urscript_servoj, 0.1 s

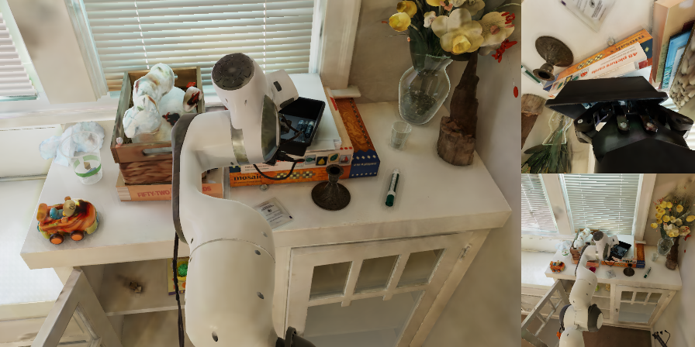R joints -3 39 -24 -53 3 126 22, 823 -285 526, 47 -35 -81, 63 78 3, 20. Camera 84 -11 1170, 67 -23 -71, -33 -94 0
servoj([-0.0498, 0.6790, -0.4126, -0.9335, 0.0517, 2.1960, 0.3914])
rq_move(197)

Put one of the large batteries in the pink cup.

rq_move(255)
